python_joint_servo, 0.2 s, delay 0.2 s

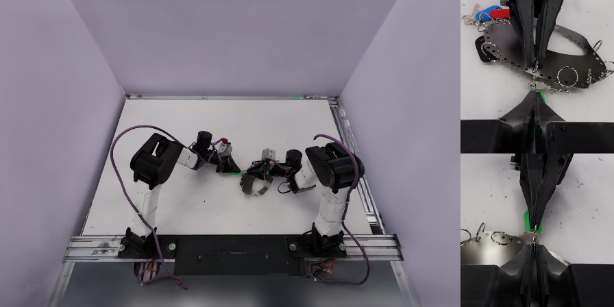R joints 14 117 28 69 -65 -19, 296 -77 35, 17 98 -14, 99 -17 2, 2. L joints -27 128 60 34 74 25, 307 -27 28, -24 -96 -16, -97 22 14, 2. Camera -110 11 854, 52 -1 -86, -1 -100 0
right.servo_j([0.243, 2.036, 0.497, 1.204, -1.129, -0.327])
right.gripper.move(0.002)
left.servo_j([-0.469, 2.230, 1.053, 0.587, 1.299, 0.432])
left.gripper.move(0.002)

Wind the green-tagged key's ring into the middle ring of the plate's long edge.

right.servo_j([0.285, 2.036, 0.472, 1.245, -1.113, -0.313])
right.gripper.move(0.000)
left.servo_j([-0.480, 2.227, 1.049, 0.623, 1.316, 0.421])
left.gripper.move(0.000)
